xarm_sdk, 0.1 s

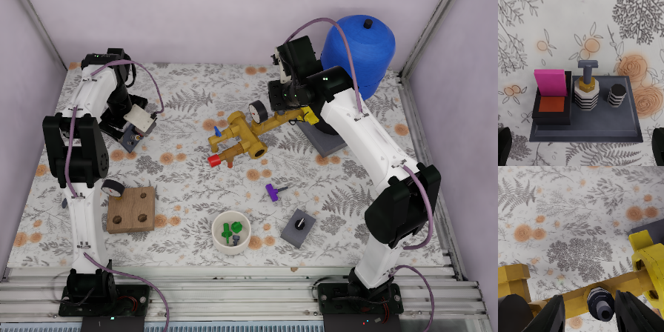R 426 -109 263, 60 16 -78, 23 -97 -3, 32. L 461 303 71, 1 2 -100, -90 43 0, 92. Camera -161 4 956, 49 -4 -87, -1 -100 4
right.set_servo_cartesian([425.8, -109.4, 263.4, -178.1, -38.7, 12.3])
right.set_gripper_position(291)
left.set_servo_cartesian([460.8, 302.9, 70.6, -180.0, 1.4, -115.8])
left.set_gripper_position(837)

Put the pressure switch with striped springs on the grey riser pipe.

right.set_servo_cartesian([428.6, -111.7, 230.9, -180.1, -33.9, 23.1])
left.set_servo_cartesian([459.8, 305.7, 70.0, -179.7, 3.2, -115.8])
left.set_gripper_position(846)
